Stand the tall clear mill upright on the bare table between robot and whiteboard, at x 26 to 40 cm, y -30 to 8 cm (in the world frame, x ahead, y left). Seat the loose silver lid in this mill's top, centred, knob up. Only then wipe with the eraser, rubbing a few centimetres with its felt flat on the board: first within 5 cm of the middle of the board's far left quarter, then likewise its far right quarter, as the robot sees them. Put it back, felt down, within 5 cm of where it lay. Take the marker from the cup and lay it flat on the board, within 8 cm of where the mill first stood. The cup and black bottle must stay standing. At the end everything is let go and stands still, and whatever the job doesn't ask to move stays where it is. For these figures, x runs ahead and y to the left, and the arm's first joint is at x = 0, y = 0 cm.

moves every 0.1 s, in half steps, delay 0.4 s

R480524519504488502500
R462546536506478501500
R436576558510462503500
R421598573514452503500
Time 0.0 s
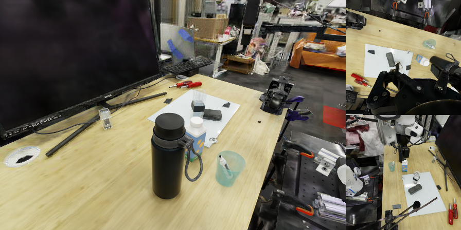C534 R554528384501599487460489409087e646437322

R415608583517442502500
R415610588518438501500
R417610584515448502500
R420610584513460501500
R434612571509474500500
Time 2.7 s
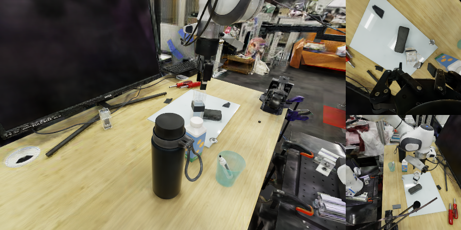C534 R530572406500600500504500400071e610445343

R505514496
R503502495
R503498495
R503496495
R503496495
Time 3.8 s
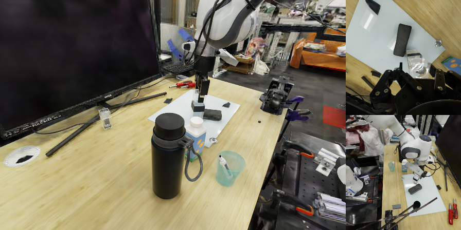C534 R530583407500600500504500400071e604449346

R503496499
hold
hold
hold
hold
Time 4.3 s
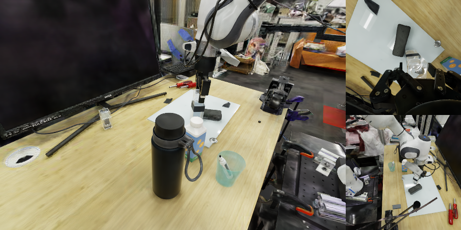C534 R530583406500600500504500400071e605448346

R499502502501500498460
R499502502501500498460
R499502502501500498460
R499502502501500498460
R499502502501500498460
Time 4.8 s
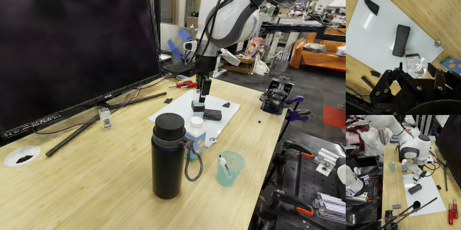C534 R531583406500600500504500400069e605448346

R499502502501500498460
R517470486501498498460
R534438471501498498460
R576436437
R615440403500496500490
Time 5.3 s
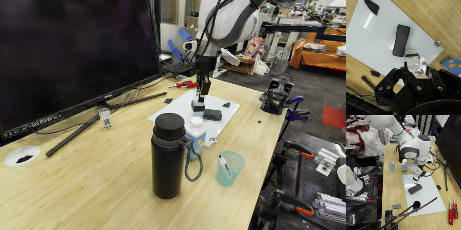C534 R531583406500600500504500400047e606447345

R652454390
R674464391502496501490
R686470420504496502490
R692472450504496505490
R689476481503496506490
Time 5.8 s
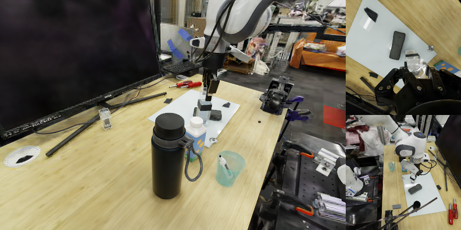C534 R541578397501600499507499400047e617443340

R681478499505494507490
R633500503504494509490
R586522502504496509490
R539532499503496506490
R513534501503496504490
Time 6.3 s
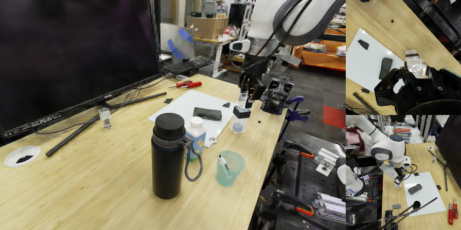C534 R575576388504600498509498400047e639437329

R503532506
R500532512
R498522512
R498514512
R496506511
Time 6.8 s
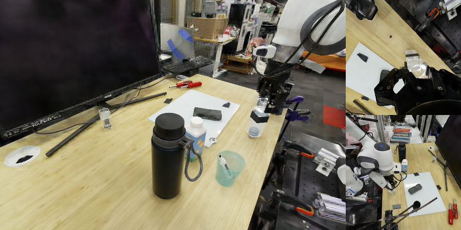C534 R586581387500600499510499401047e646437325

R496504511
R496504511
R496504511
R495502509
R497502505
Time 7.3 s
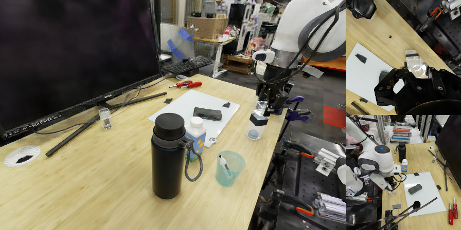C534 R587583387501600500510500401047e644437327

R495502504
R498502504
R498502504
hold
hold
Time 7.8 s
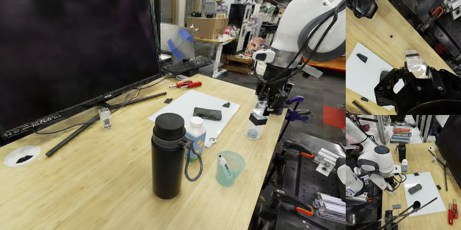C534 R586584388499600500511500401047e644437328

hold
hold
R503502499
R504502497
R504502497
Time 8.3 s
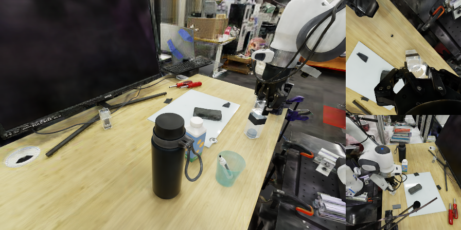C534 R586584388500600500511500401047e643437328

R504502497500500500533
R504500497500500500533
R503500499500500500533
R501498498500500500525
R498454499502500501515
R496412500502500501506
R465386490500500500491
R435372478502502501493
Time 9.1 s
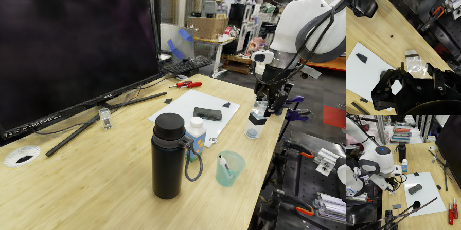C534 R586585388500600500511500401073e644437328

R402428462502504501478
R379492449500504500484
R372552443496504498474
R366588449495504497484
R362608460496506495473
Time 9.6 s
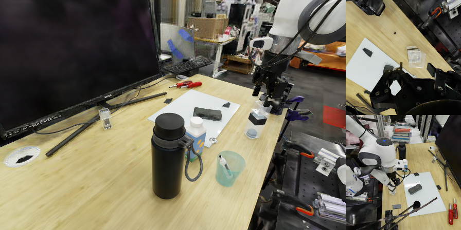C534 R578571389499600502513502401069e646437325

R361616467496506495480
R382626474496506495487
R403634481496506498500
R438600489496508498500
R462560495496508498500
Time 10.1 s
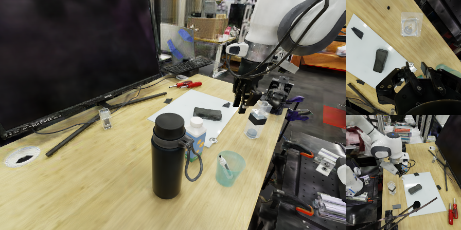C534 R556582379499600502514502401029e630439331

R474522497497508501500
R480496496498506504500
R482486492498506504500
R485484490498506504500
R491486488498506504500
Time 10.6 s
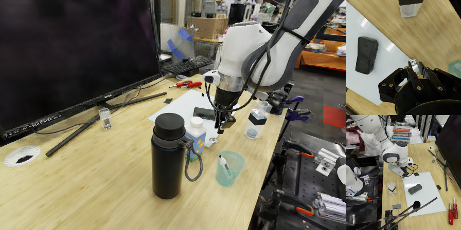C534 R547601378502600501514501401026e607445339

R496488491
R503490495
R506494497
R510498499
R511500497
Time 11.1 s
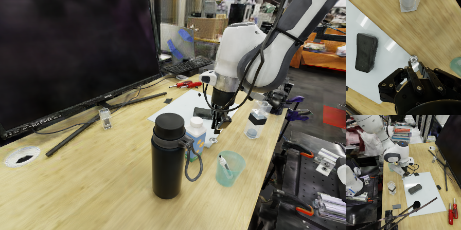C534 R543600377500600501511501401026e606446340

R511500497
R508500498
R505500498
hold
hold
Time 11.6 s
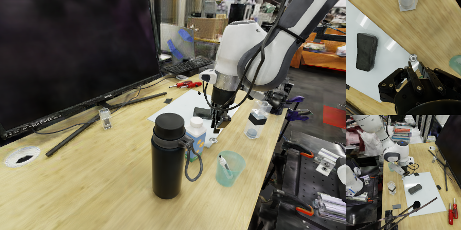C534 R544599377499600501510501401026e607445339

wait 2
R500528500
R497556501
R497568501
R493578505
R491568509
R486558513
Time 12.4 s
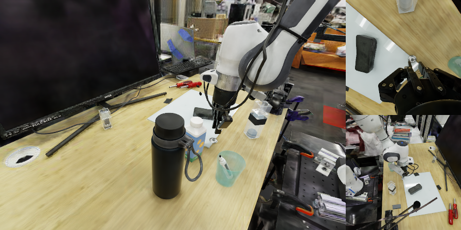C534 R545600376500600500510500401026e606446340

R482540515
R480528516
R480520516
R481516514
R481516514
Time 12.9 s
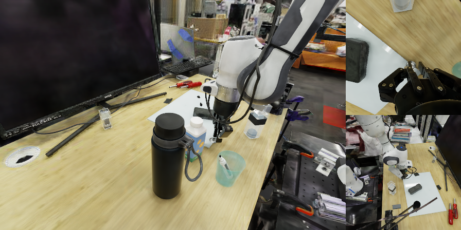C534 R547609375501600499510499400026e601449342

R484516512
R491514509
R495510504
R497504501
hold
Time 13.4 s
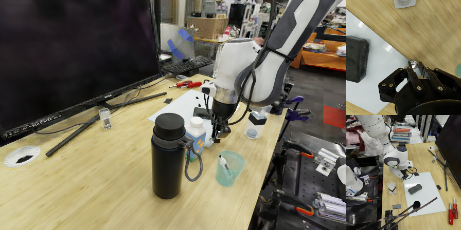C534 R545610376500600500510500401026e599451343

hold
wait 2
R501502498500500500474
R501504498500500500474
R503504499499500497477
R507506499499500497487
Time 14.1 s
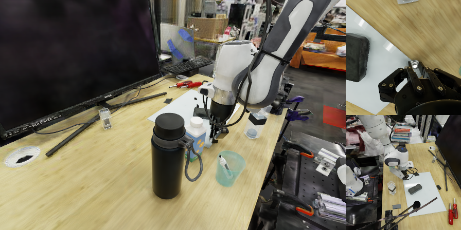C534 R544611377500600500511500401026e598452344

R507506499499500497491
R507506499499500497491
R509462500499500497491
R509420500
R527368506
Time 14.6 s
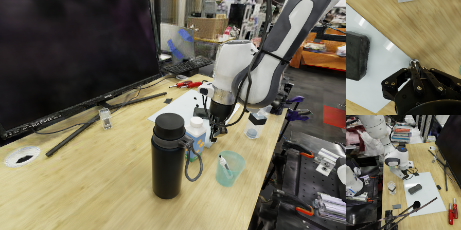C534 R543610377499600501511501401009e600450343

R545322509
R582304513
R617306512
R655330513
R678352513
R687370512
R688380510
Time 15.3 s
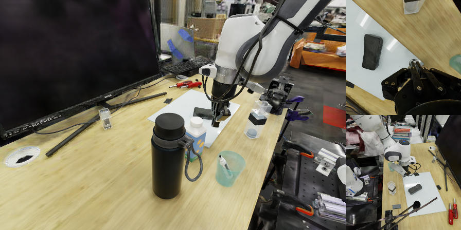C534 R546589382499600500510500401009e616443337

R665436504
R642488499
R598514483
R560518478
R529508480
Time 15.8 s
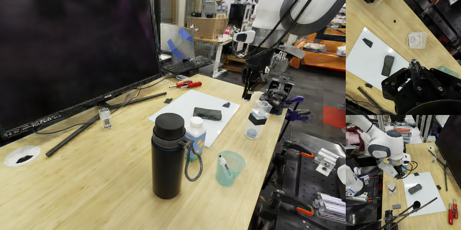C534 R574567390500600500510500400009e644437325

R518498485
R516496488
R514494487
R511494488
R508494490
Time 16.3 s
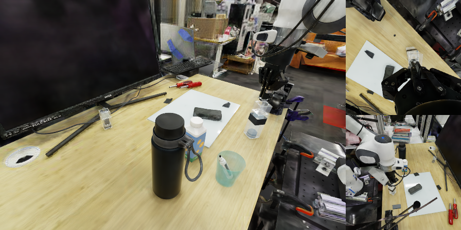C534 R584570390500600499510499400009e653438320

R502494492
R499496493
R497498496
hold
hold
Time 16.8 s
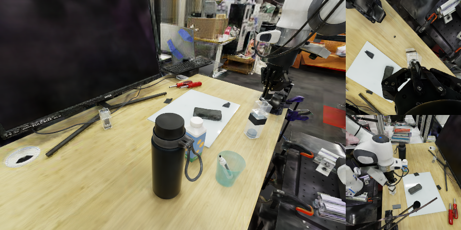C534 R587569389500600500512500401009e656439318

hold
hold
hold
hold
hold
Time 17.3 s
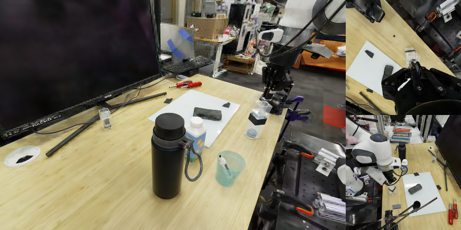C534 R586569388499600501511501401009e657439317

hold
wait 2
R498498504
R498498504
hold
hold
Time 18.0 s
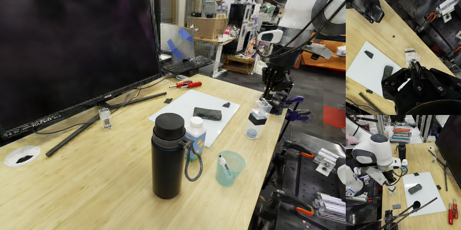C534 R586569388500600500511500401009e657439318

hold
hold
hold
R496514498
R492530498
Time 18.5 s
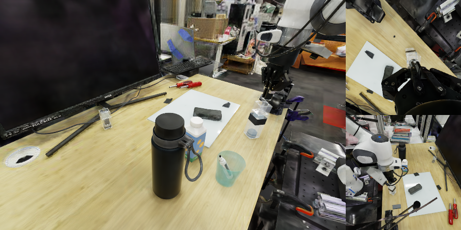C534 R586569388500600500511500401009e656439319

R492536498
R491538500
R492528502
R494518503
R494510503
R494506503502502505491
R494506503502502505491
R496506500
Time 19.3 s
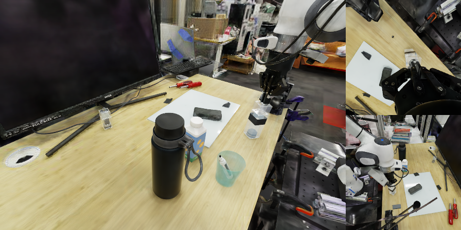C534 R586574388502600499512499401009e652438321

R497506496
R498506495
R499506493
R500506491
R500506491
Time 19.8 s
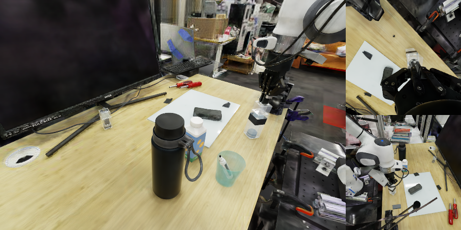C534 R585574389501600500511500401009e652438322

R500506491
R500506491
R500504491499500502521
R502504492499500502521
R502504492500500500520
R503502490498500499511
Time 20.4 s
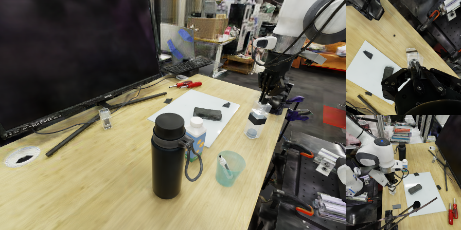C534 R585574389500600501511501401009e652438322

R490474501
R477446513
R442462539498510499517
R414482565498520499517
R394514581497524496526
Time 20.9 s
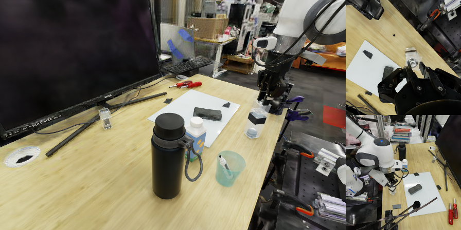C534 R585574389500600501511501401030e651438323

R384544594497524494516
R377564603498522492521
R372574608500522491512
R369576608500524491526
R366576606499526493516
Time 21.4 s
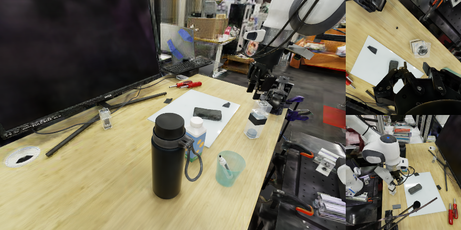C534 R572572396496600500500500400059e641438329

R385588588500520496516
R406602571499512497507
R437578548
R459546532
R471512523
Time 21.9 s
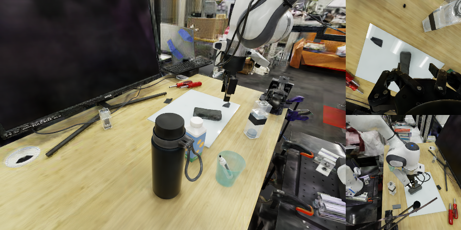C534 R552585412499600501485501401087e614444344

R477490517
R484482509
R495488502
R502494492
R506498489
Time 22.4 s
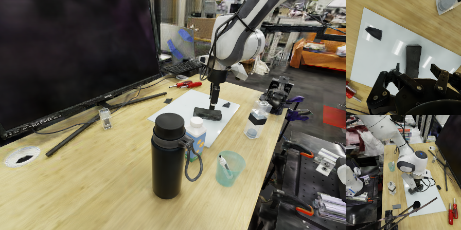C534 R545596418501600502482502402086e601452351

R505498491
R504498493
R505496496
R504496497
R504496497
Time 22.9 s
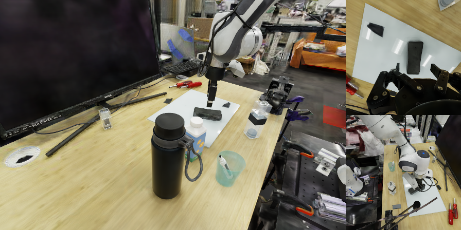C534 R544595419500600501482501402086e601452352

R504498497
R504500497
R504500497
R504500497
R504500497
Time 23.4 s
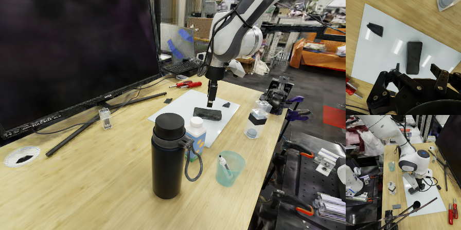C534 R544595418500600500482500402086e601452352

hold
hold
hold
hold
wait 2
R498532504500500500486
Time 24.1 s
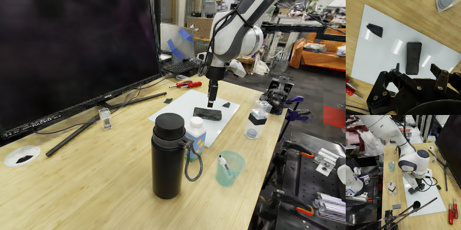C534 R545595418500600500482500402086e601452352

R498560504500500500486
R497578505502500501489
R492588510
R491582511
R489570512
R486546513
R482530515
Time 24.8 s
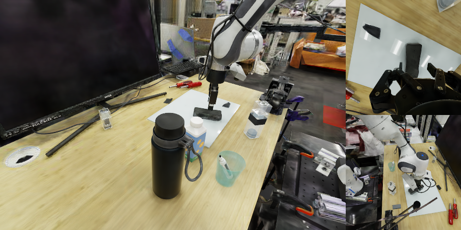C534 R546601417500600499482499402072e599454353

R481518517
R480514516
R481514517
R482516515
R484516512
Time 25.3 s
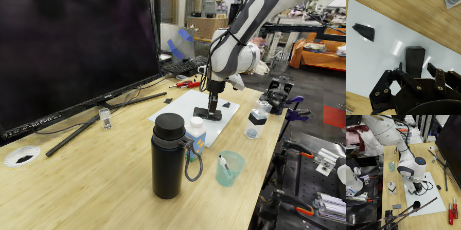C534 R547608416501600499482499402072e596458356

R490514510
R494510506
R496504503
hold
R501496498
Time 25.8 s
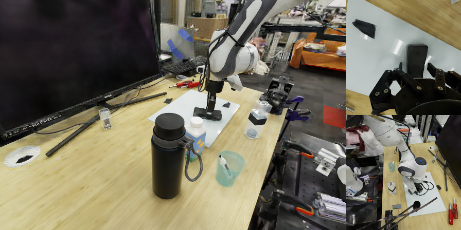C534 R545609418500600500482500402072e595459357

R501494498
R504496497
R504496497
R504496497
R502496496
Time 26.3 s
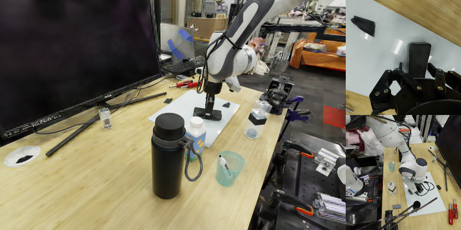C534 R544610419500600501482500402072e594460358

R502496496
R502496496
R502496496498500499460
R502496496498500499460
R502496496498500499460
R502496496498500499460
R504498497498500499460
R505498496498500499460
R482472492498500499460
R458444488498500499460
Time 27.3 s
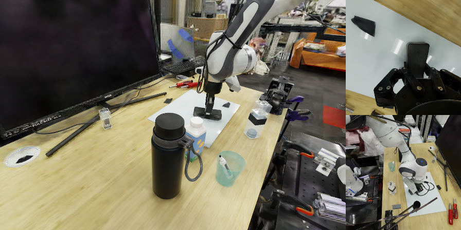C534 R544610419500600501482501402048e594460358

R408446481
R367460477
R338484475
R328506476503502495490
R338526488504502493490
